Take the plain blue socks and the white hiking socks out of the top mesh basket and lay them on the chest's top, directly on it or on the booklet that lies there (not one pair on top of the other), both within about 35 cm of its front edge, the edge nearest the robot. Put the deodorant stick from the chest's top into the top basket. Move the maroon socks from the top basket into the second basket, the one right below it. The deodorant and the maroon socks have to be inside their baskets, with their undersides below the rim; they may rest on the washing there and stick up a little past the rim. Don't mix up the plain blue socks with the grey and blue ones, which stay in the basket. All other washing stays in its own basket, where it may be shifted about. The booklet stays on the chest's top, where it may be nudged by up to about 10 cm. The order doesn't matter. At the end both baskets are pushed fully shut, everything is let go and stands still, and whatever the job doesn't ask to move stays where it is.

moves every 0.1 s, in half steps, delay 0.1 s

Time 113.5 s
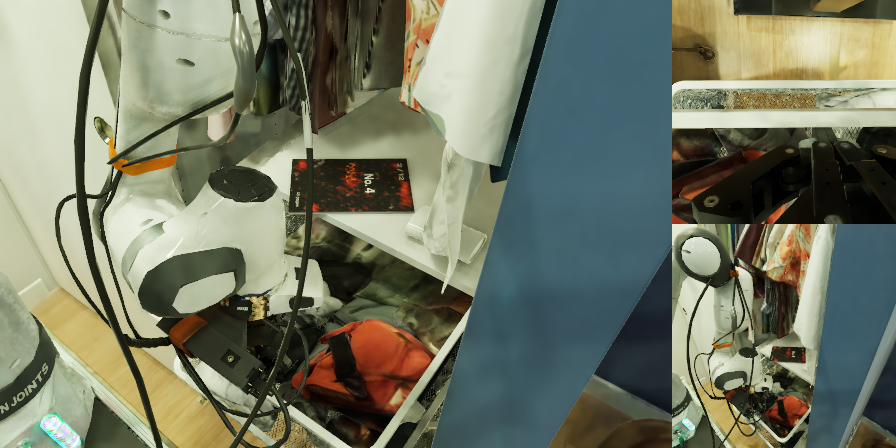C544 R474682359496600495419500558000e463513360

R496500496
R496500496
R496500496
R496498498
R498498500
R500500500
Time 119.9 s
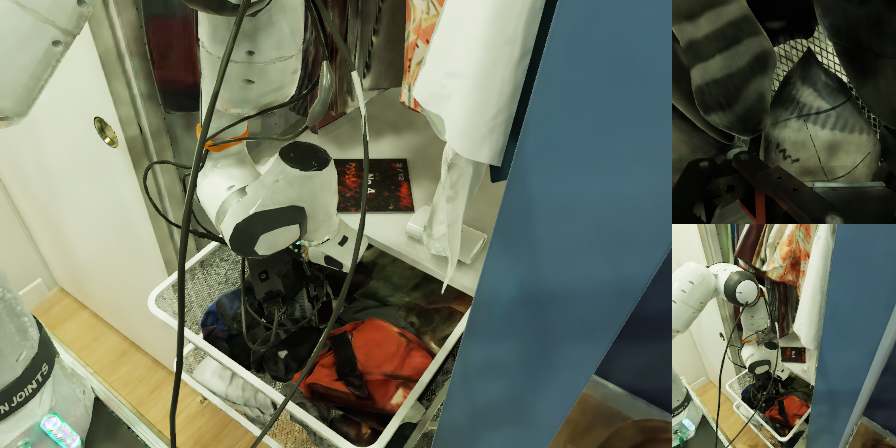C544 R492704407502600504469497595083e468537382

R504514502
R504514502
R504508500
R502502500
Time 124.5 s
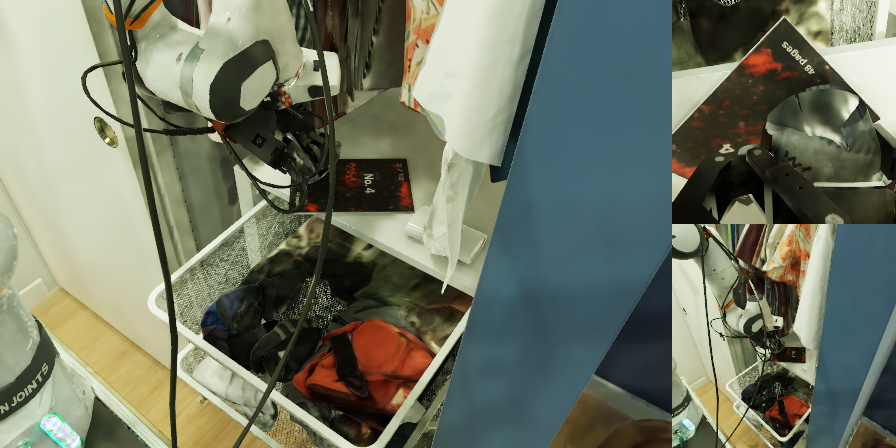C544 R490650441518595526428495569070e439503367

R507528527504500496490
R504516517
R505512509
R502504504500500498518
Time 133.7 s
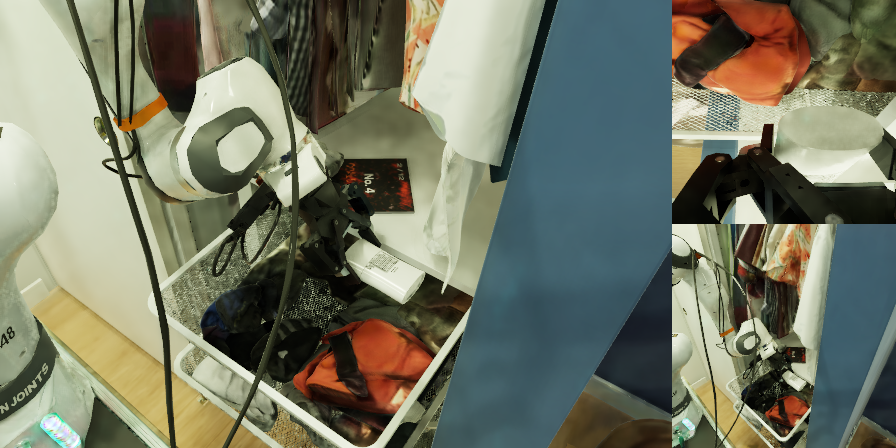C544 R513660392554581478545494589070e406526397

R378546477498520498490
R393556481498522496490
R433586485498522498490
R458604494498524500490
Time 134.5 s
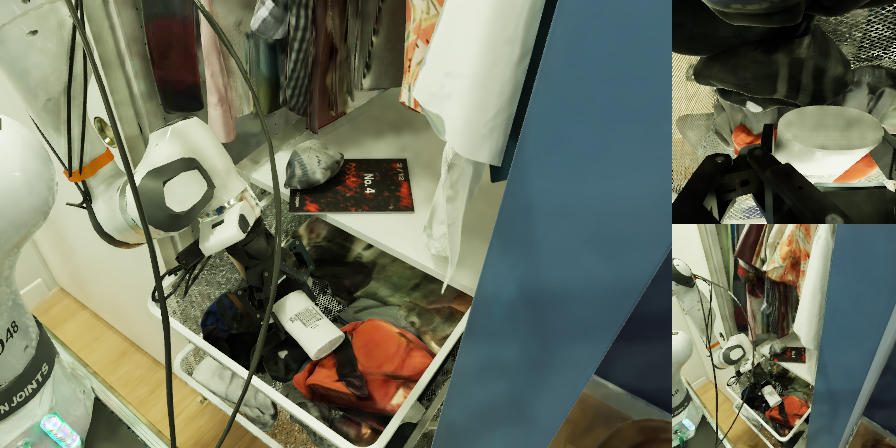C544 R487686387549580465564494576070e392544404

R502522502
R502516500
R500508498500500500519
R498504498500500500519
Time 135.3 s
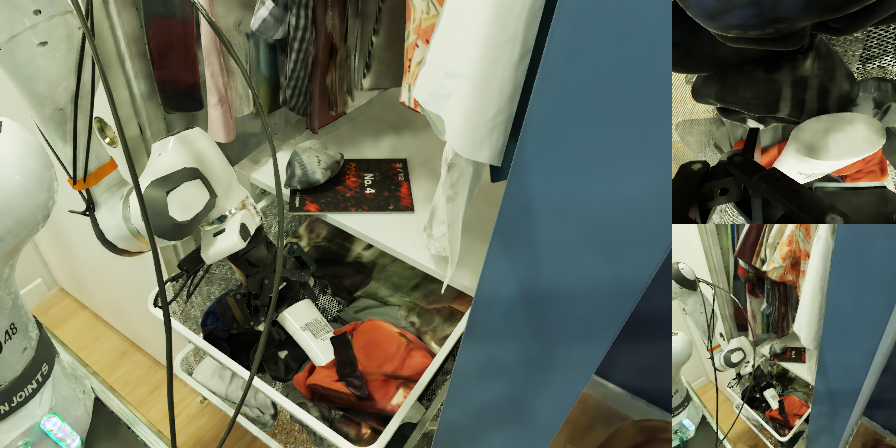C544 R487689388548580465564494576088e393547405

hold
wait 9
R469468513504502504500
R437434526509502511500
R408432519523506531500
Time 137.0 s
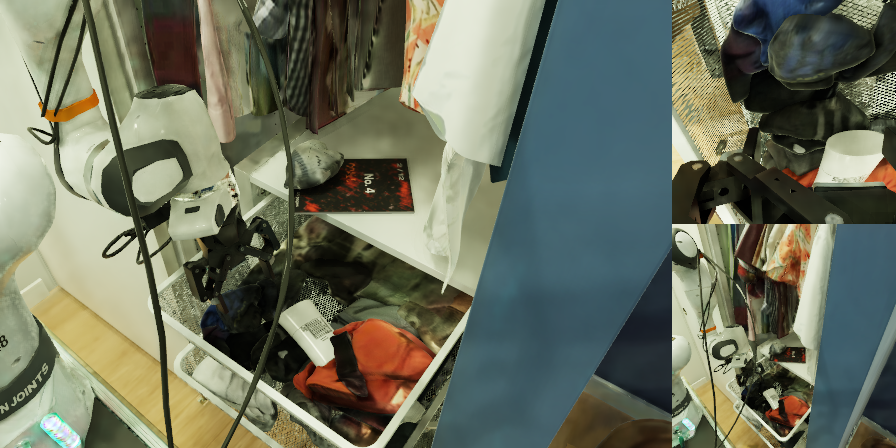C544 R466679392520596483571497570088e417516389

R402532556531506533500e649508463
R430520551525506527500e620512466
R456512538518504518500e587514475
R480508516507500507500
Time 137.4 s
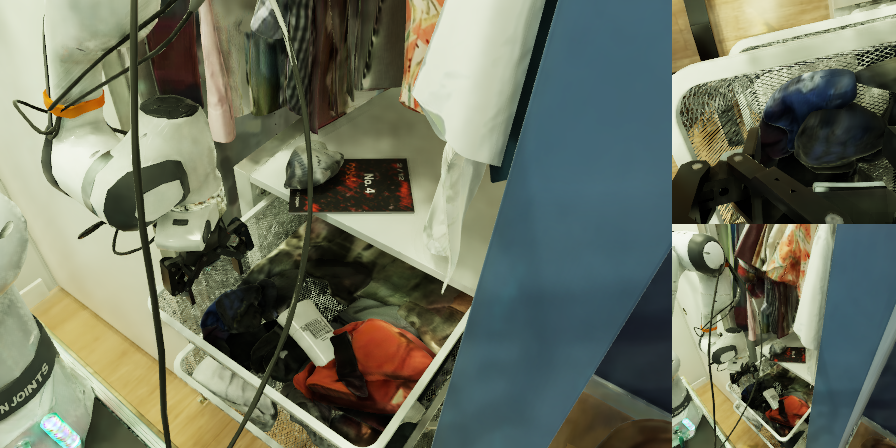C544 R452684400503600497574500567088e440515383

R488504503
R494498501
hold
R502498496
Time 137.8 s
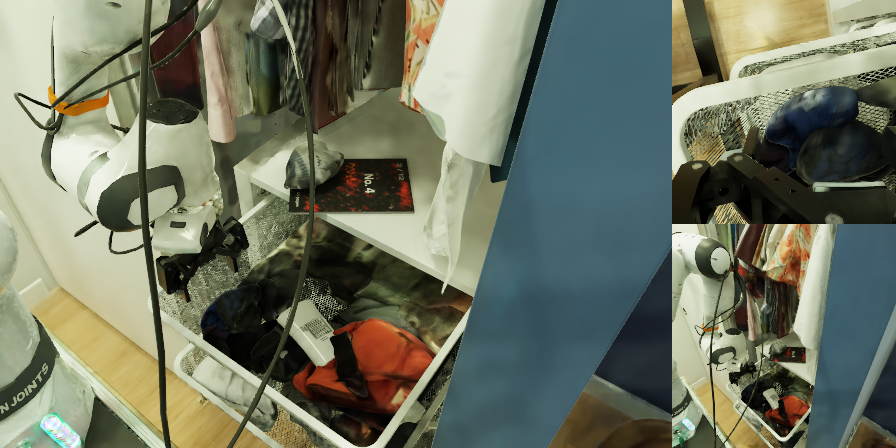C544 R450685402500600501574500567088e444517383

hold
hold
hold
hold
hold
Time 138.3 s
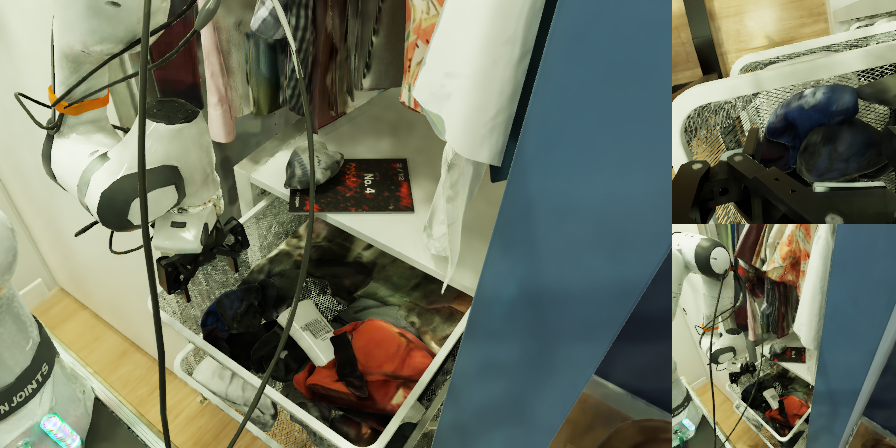C544 R450684402500600501574500567088e445518383

hold
R502530504
R505560507
R509560509
R508552505
R502544504
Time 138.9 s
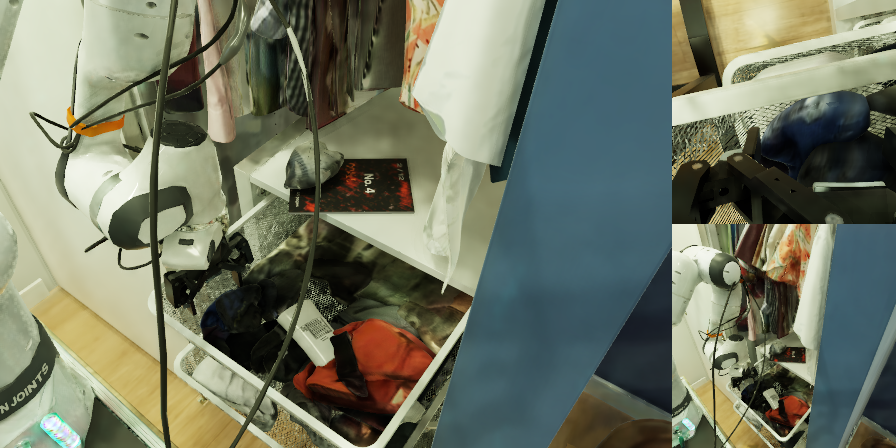C544 R451694402500600500574500567088e450527389

R498558502
R502568502
R504536504500500500460
R502510504500500500460
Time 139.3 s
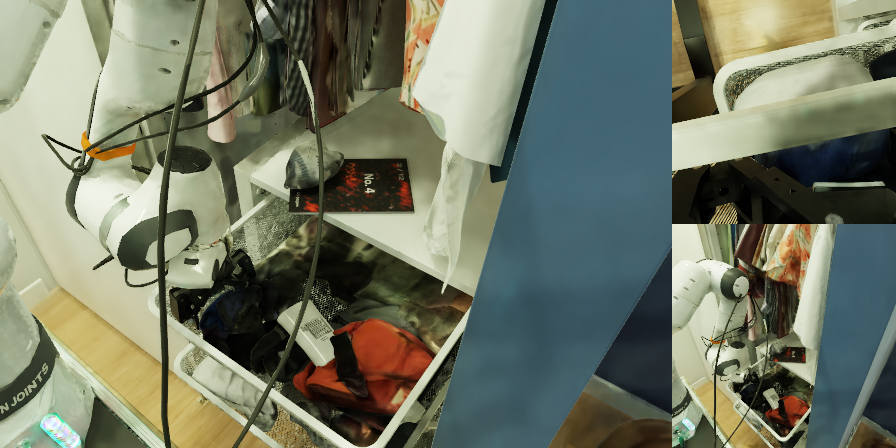C544 R451705402500600500574500568087e453537393

R500496502500500500460
R498500500500500500460
R498502500500502500460
R498502500500502500460
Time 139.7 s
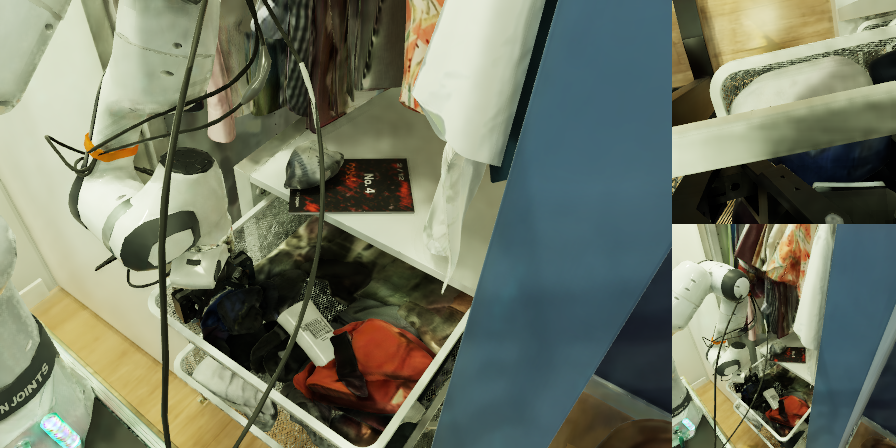C544 R451705403499600500574500567078e454538393

hold
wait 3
R500468500
R500436500
R498412498
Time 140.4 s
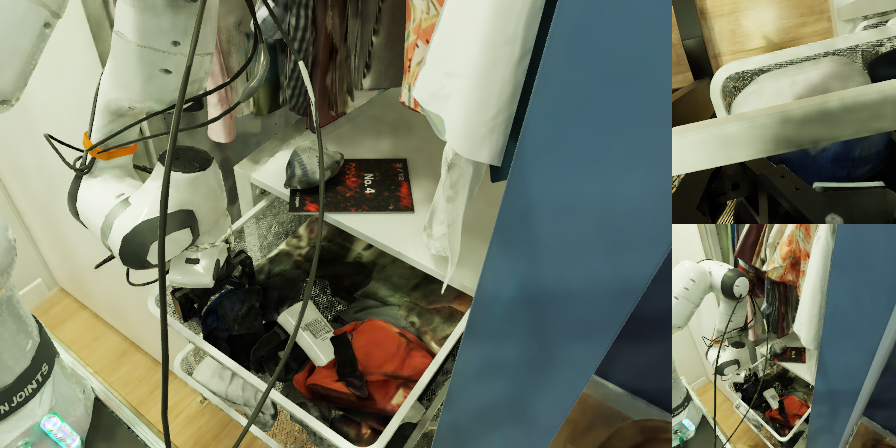C544 R451702403500600501574500567078e453535392

R496414496
R496456496
R498488496
R498506496
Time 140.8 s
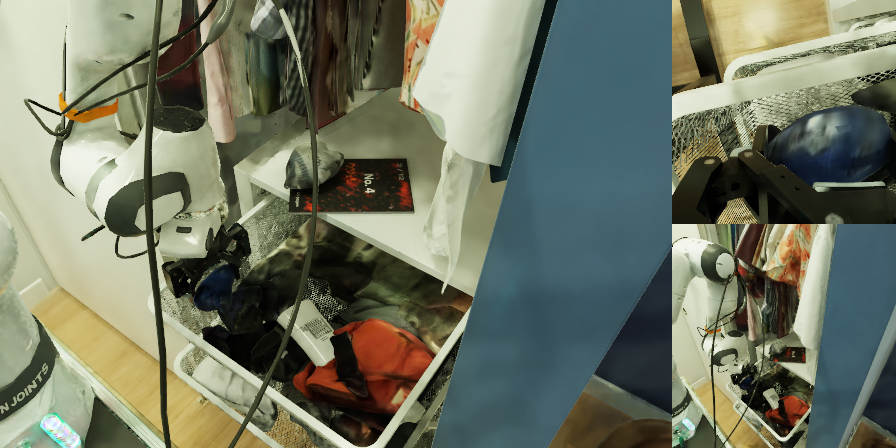C544 R450688403499600500574500567078e446521385

hold
hold
hold
hold
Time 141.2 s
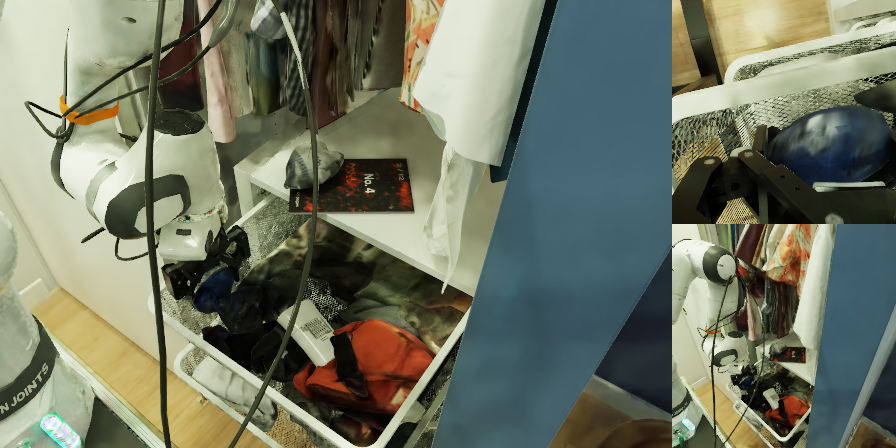C544 R450689403500600500574500567078e447521385

hold
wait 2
R506448501
R510398499
R532370501
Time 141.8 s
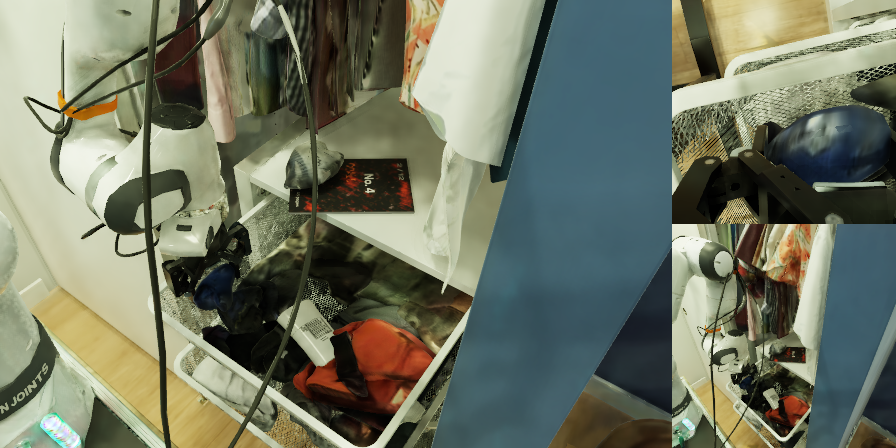C544 R452683403500600501574500567078e444517381

R550388505
R583424513
R601438514
R607444517
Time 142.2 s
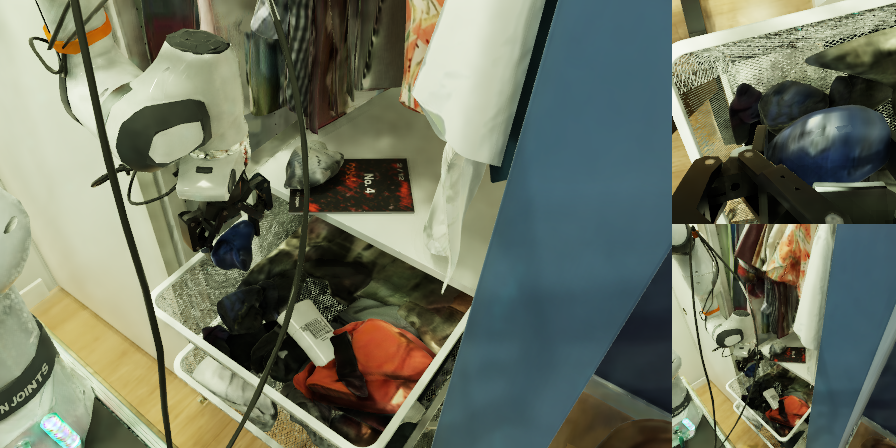C544 R464661405500600501575500567078e432499362

R607442519
R604446527
R606450529
R604470549509494493490
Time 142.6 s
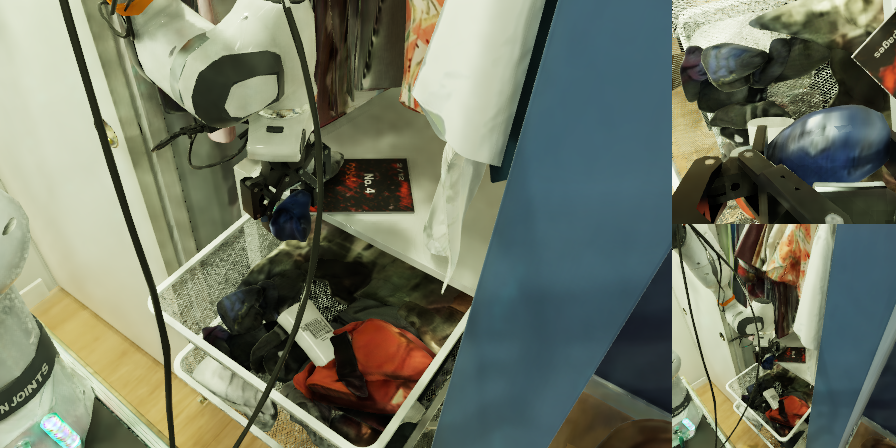C544 R487649409500600501575500567078e434497357

R602488567518488484490
R590510582524488478490
R585514589526488479490
R563522573522490486490
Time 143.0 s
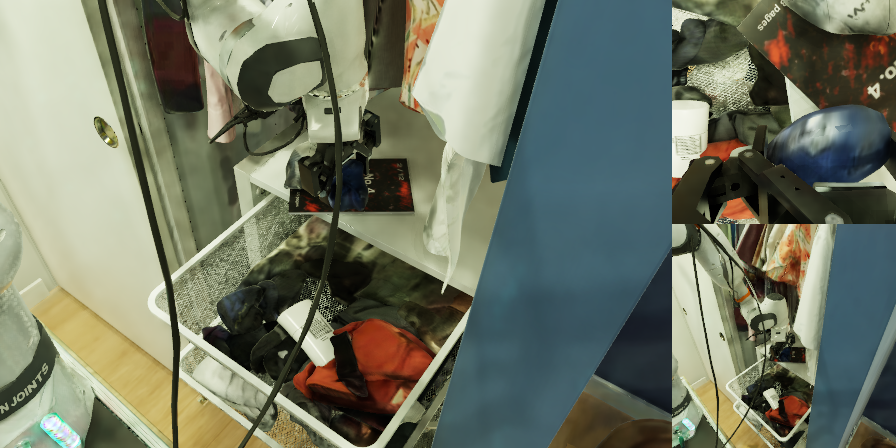C544 R507646423511598514568482571078e440501362

R543532549513494493490
R519532526504498496490
R508526519
R499516510
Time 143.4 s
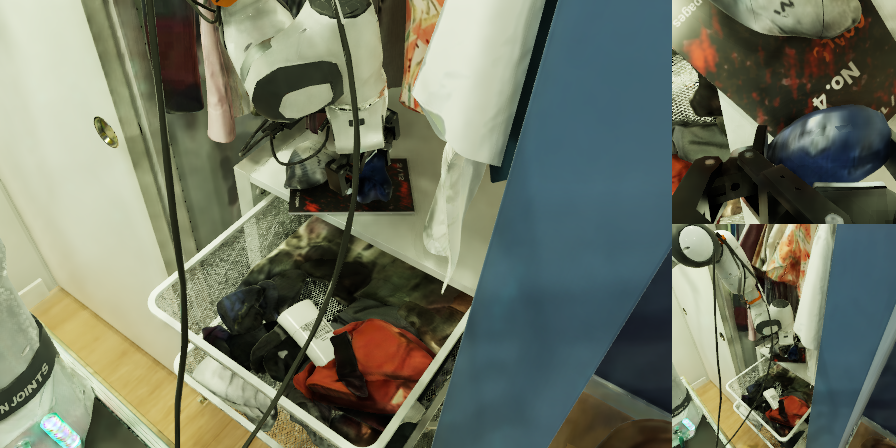C544 R515652432515596522564473572078e447508368

R503510506
R504504504500500500514
R502504502500500500510
R502502502500500500510
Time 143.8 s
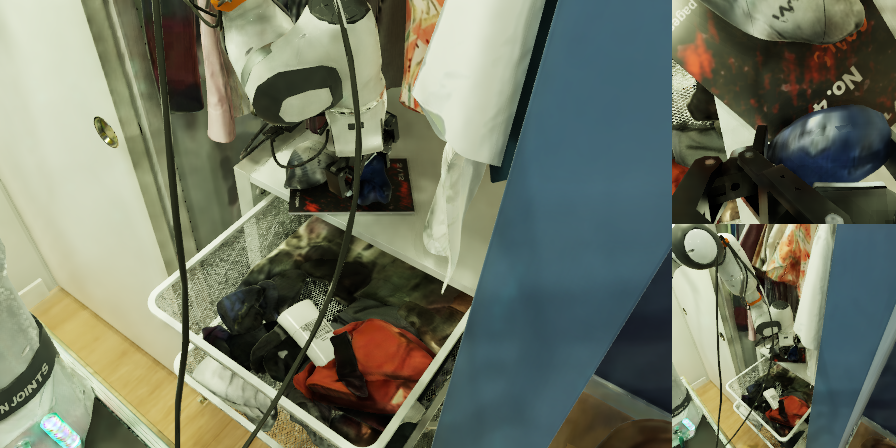C544 R515654433515596522564473572080e448509369

R502502502500500500506
hold
hold
hold
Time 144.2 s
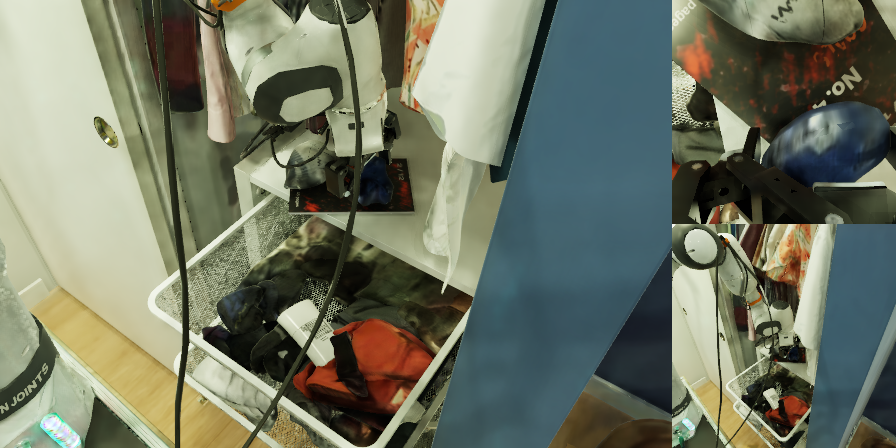C544 R515654433515596522564473572088e448509369

hold
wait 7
R482456484
R465412468500498500500
R433422433492484503500
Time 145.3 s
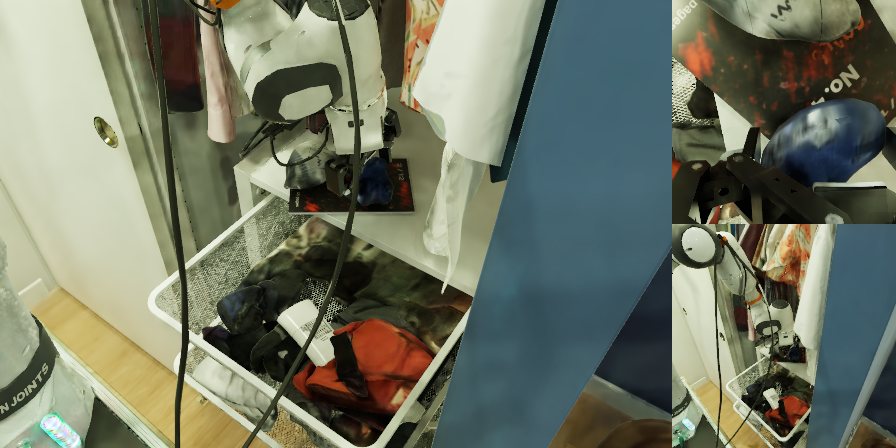C544 R515652433516596522564473572088e448508369

R419470405483474506500
R430520400479466506500
R434520417481460506500
R437520431485456511500
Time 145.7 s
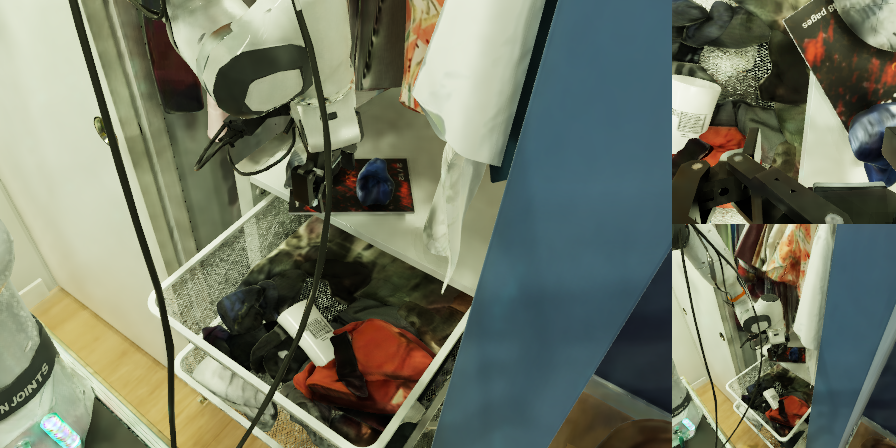C544 R499644414508599514548484586088e436497354

R441528430485452512500
R444536434487450513500
R444536436487448513500
R442536436485448512500
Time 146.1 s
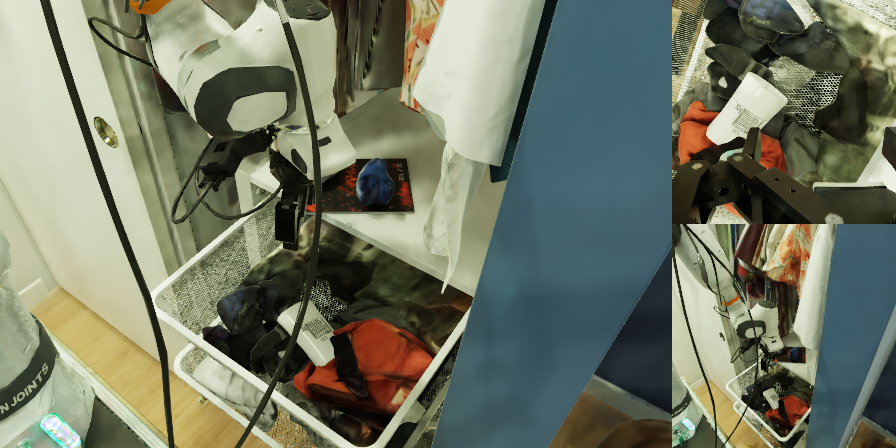C544 R486650400495600504514497599088e435496351

R444536434485450512500
R446536436485450512500
R444536434485450512500
R442538434487450513500
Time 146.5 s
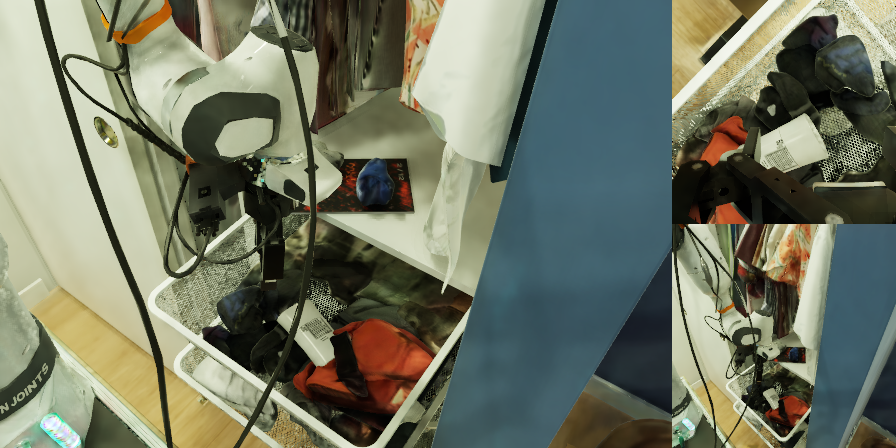C544 R474658386487599489475507597088e436496352

R441538432489450513500
R436542423494452516500
R430544418496452518500
R434550421498454520500
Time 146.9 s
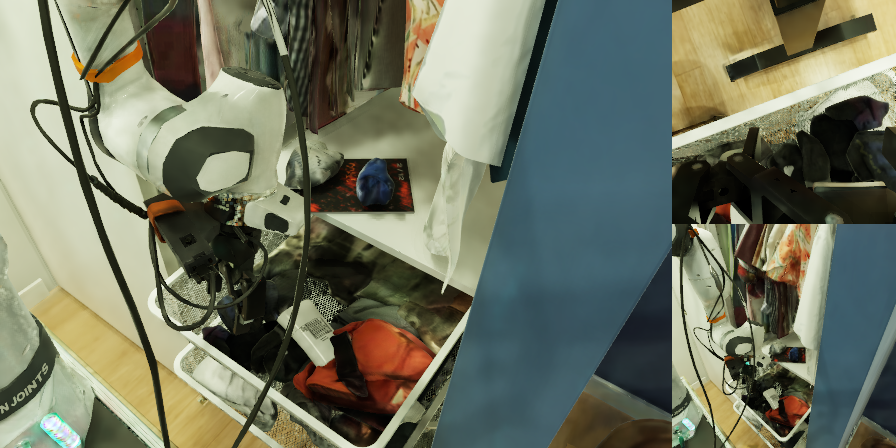C544 R460666371482595476440509580088e440499357

R441554432498456518500
R469564465503470510500
R491570489508484501500
R504554502508492499500
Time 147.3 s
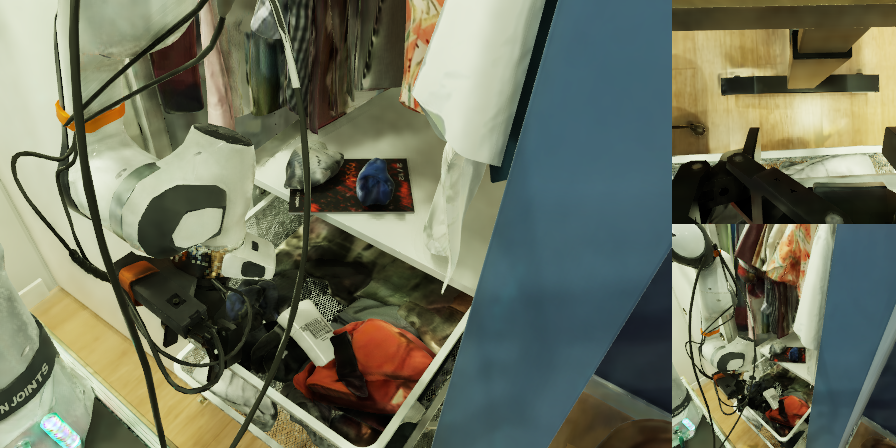C544 R450678360479594471421501561088e448506365

R502534500504494500500
R514508518504498498500
R523500533507500495500
R538500564513500489500
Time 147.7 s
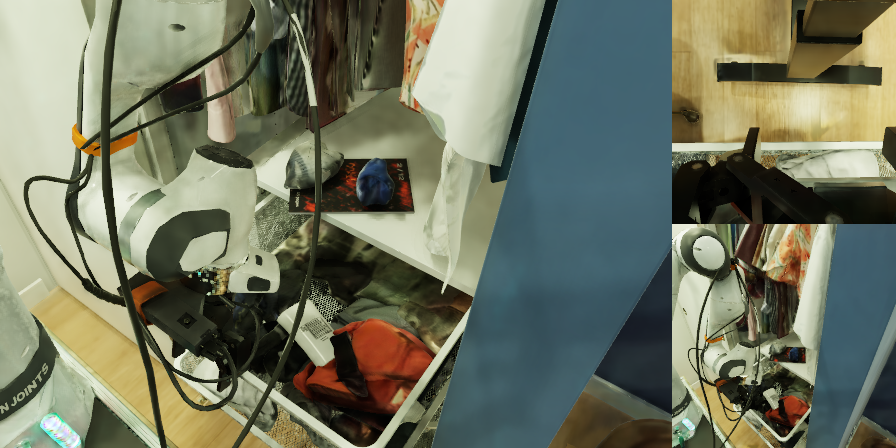C544 R453685362481595474419500558088e454513371

R549498589522500486500
R561498611526500483500
R556498602524500482500
R544502579520500486500
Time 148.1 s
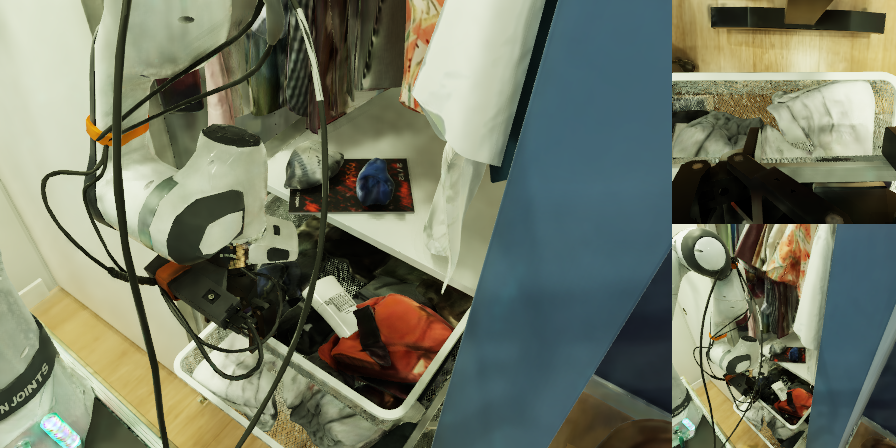C544 R462684377490599486419500558088e454513371

R533502566517500488500
R524502543511500493500
R515500530507500495500
R505500515
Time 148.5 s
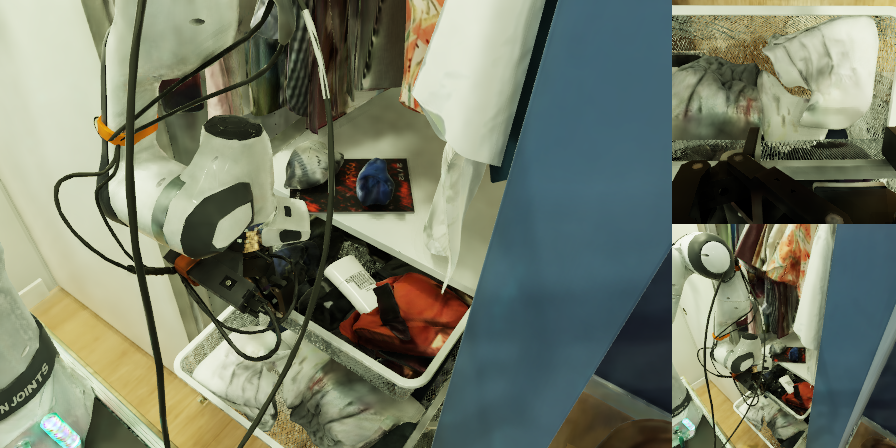C544 R470685390499600498419500558088e454516374

R501498508
hold
hold
hold
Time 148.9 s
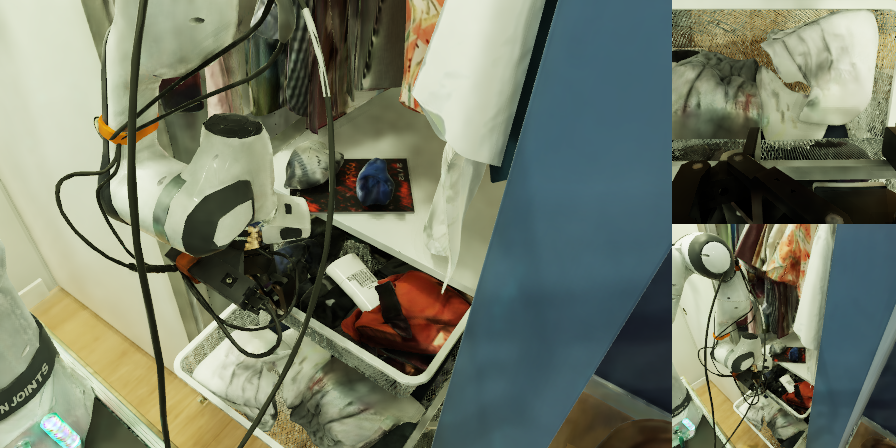C544 R470685392499600499419500558088e453514373

R497448510
R492396517502498500500
R490408555502472498467
R490466579500450498467
R494530600500446498469
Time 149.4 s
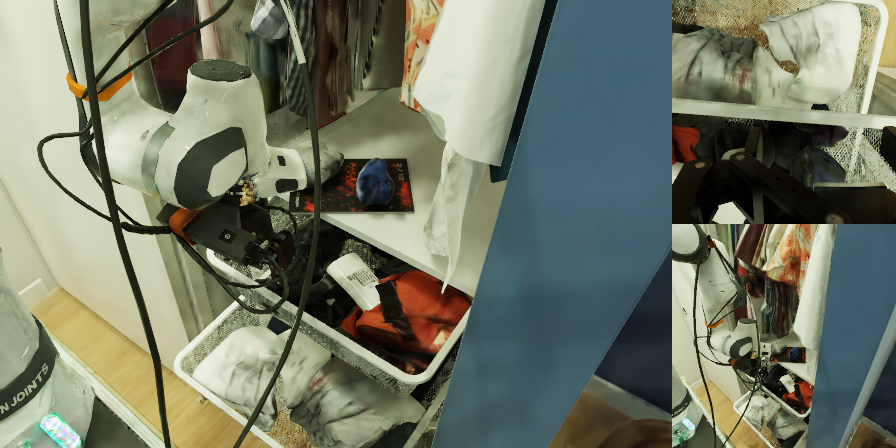C544 R469669400501600501411501546081e444504364

R500536597500446498479
R505546553500470498488
R502568520
R500566500
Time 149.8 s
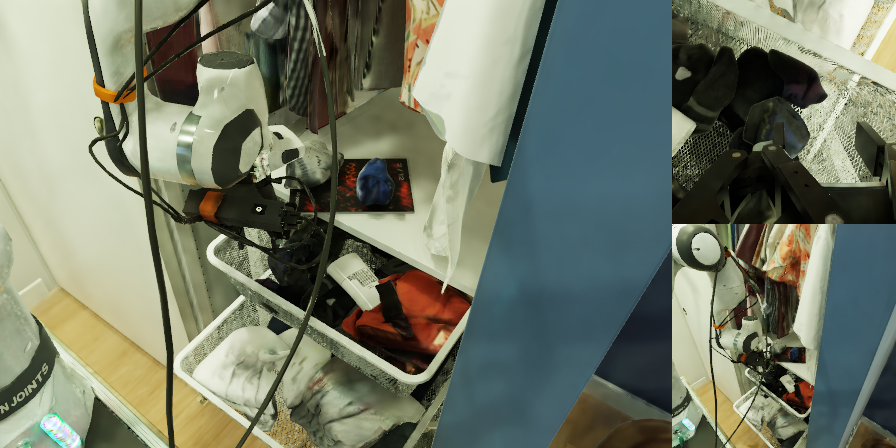C544 R469677416502600502402501519055e447511374

R502540504
R502508500
hold
hold
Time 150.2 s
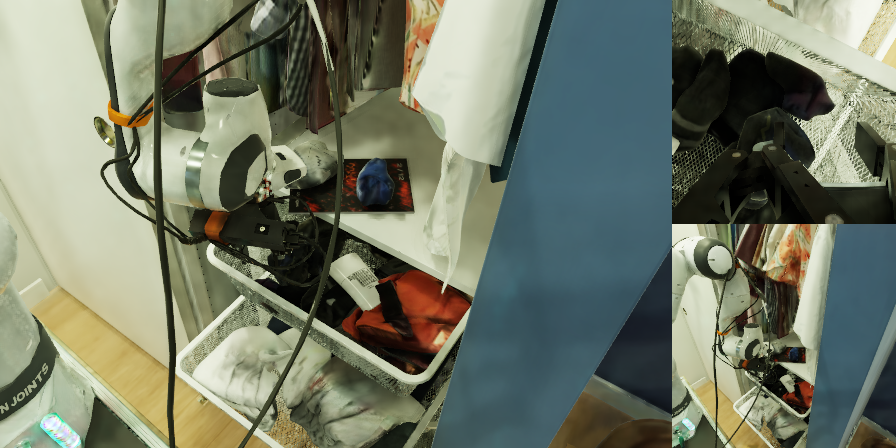C544 R469685416502600502402501519055e450519381

hold
hold
hold
hold
hold
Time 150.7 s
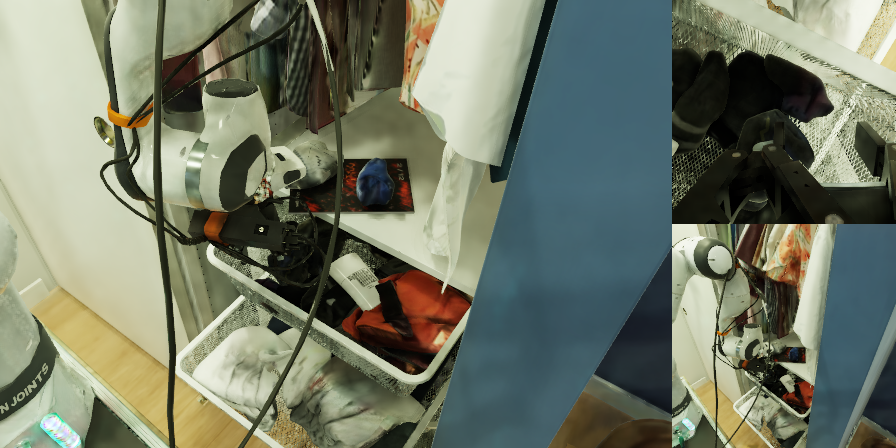C544 R469685416502600502402501519055e450520382

R500528500
R500556500
R502564504
R503548506
R506532505
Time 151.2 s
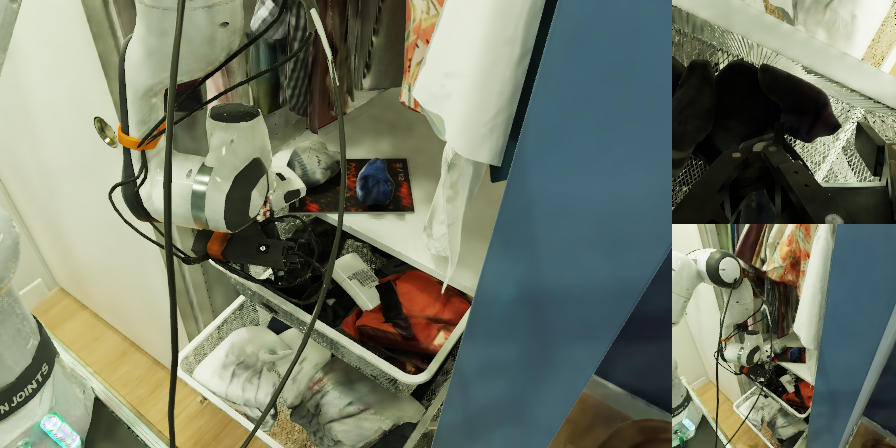C544 R469695415502600502402501519055e452528388

R504536502
R502528502500500500460
R502510502500500500460
R500504498498500500460
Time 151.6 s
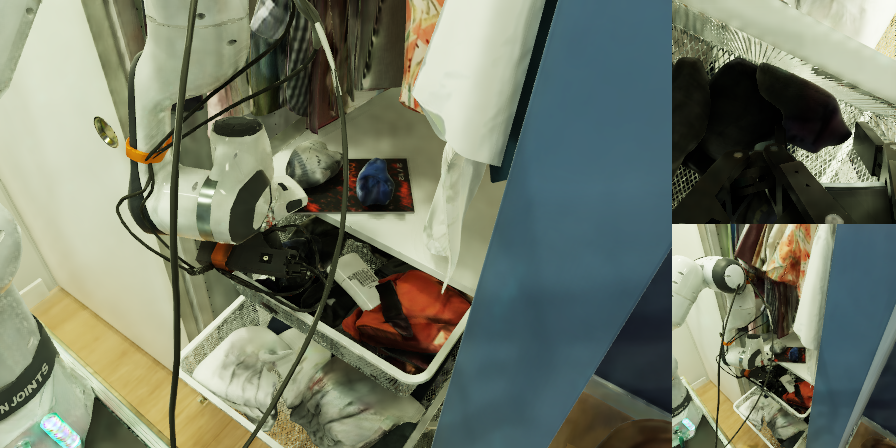C544 R469700416502600503402501518048e453533391

R496506498500500502460
R498504498500500502465
R500502498500500502464
R500502498500500500464
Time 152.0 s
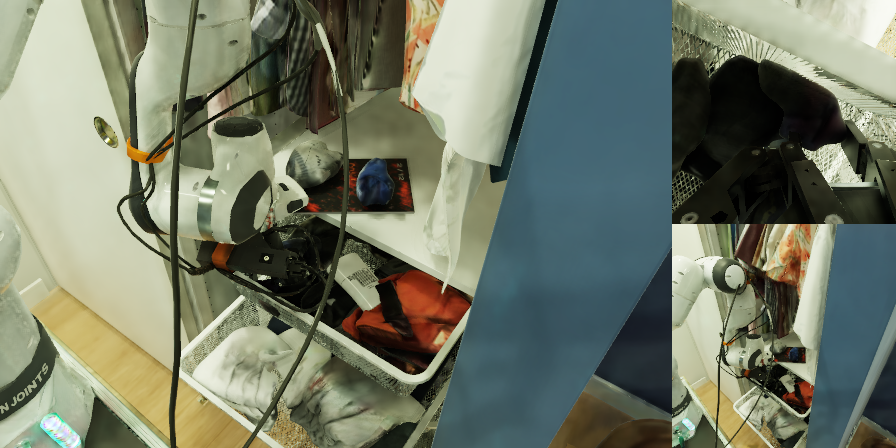C544 R469700416502600503402501518036e453533390

hold
hold
hold
hold
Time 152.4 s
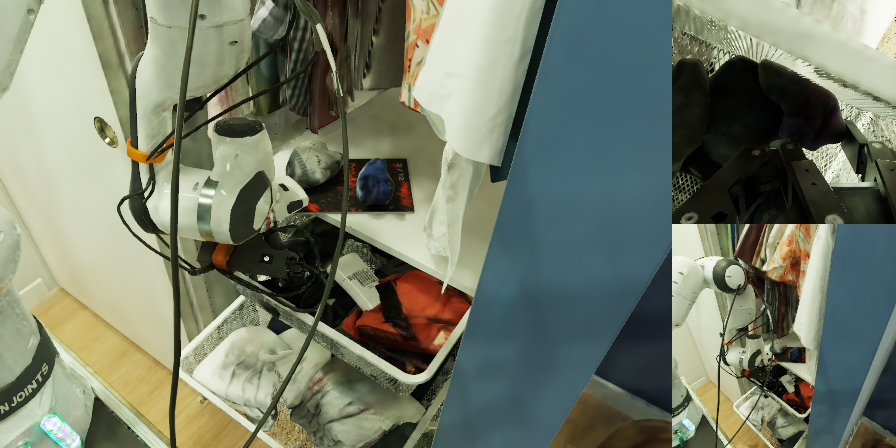C544 R469700416502600502402501518035e453532390

R500468500
R500436500
R498410498
R498410498
R498454498
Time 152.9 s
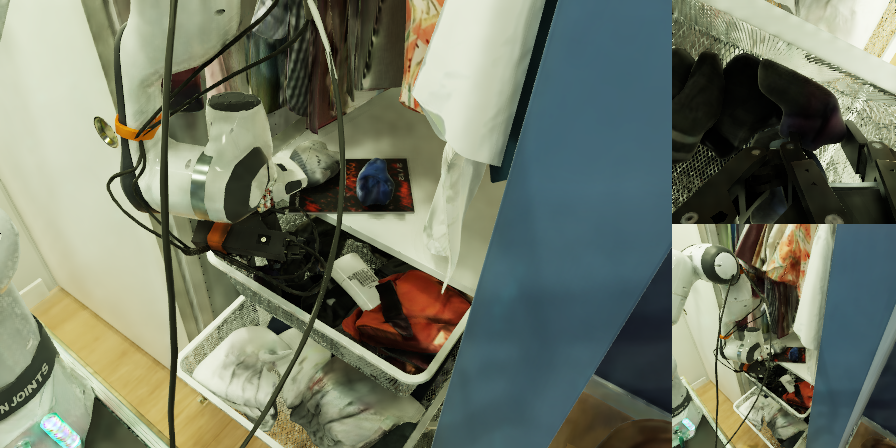C544 R469690416502600502402502519035e451523385

R500486500
R498504502
R499498506
R502494504
